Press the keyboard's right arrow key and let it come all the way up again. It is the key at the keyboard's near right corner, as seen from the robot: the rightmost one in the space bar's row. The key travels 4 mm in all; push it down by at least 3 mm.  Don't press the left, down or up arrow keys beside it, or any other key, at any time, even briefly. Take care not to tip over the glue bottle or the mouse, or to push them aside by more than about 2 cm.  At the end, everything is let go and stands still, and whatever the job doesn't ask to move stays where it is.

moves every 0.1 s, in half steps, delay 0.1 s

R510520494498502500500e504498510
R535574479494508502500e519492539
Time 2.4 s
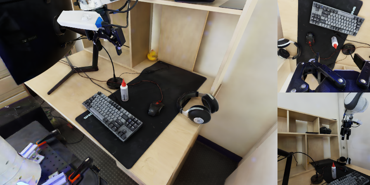C540 R474566385513598516412504547089e387482286

R566652450488516506500e542488575
R589732411484524509500e572488610
R570694426486518508500e565490594
R559722400486518512500e591498601
R536734379488522514500e609510594
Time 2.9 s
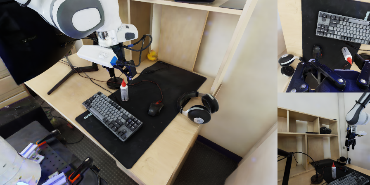C540 R485594373510599507417504556089e395480298

R515744354489524516500e623520584
R502680390494518512500e596518559
R487648404496514510500e589522543
R488596438498510506500e561518526
R491554462500506502500e536510511
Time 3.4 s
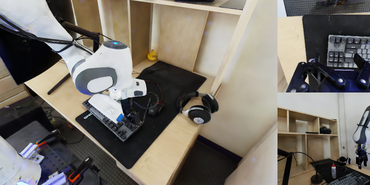C540 R486632350501600499425501566089e413483311

R497522484
hold
R502494504
R502494502
R502494502
